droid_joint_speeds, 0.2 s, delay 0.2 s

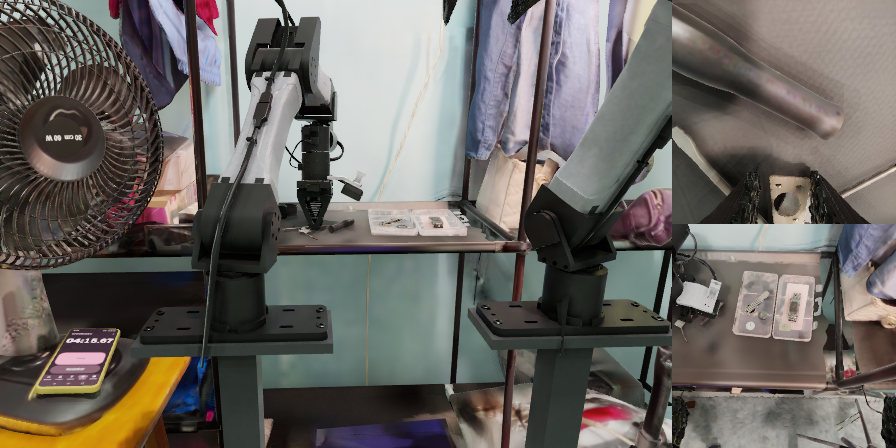R joints 26 65 101 -85 17 18, 222 -134 374, 69 2 -72, 2 -100 -1, 94. L joints -11 139 116 -74 1 84, 429 104 15, -12 2 -99, -99 10 12, 27. Camera -471 102 251, 97 -4 -25, -4 -100 0

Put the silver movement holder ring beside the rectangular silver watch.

[0.00, 0.00, 0.00, 0.00, 0.00, 0.00, 0.00, 0.00, 0.00, 0.00, 0.00, 0.00, 0.00, 0.84]
